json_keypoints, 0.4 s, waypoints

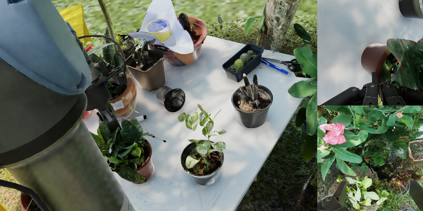R 374 -376 420, 46 -3 -89, -2 -100 3, 88. L 384 398 99, -30 -37 -88, -56 -68 48, 5. Camera 0 0 713, 59 39 -71, 32 -92 -24
{"right": {"points": [318.4, -372.1, 526.4, 375.1, -322.5, 418.6, 373.1, -430.1, 421.8]}, "left": {"points": [419.6, 442.7, 204.5, 377.2, 389.6, 104.9, 390.9, 406.4, 93.1]}}

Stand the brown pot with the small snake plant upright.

{"left": {"points": [419.8, 443.2, 203.1, 370.9, 382.1, 109.0, 397.3, 414.6, 86.3]}}
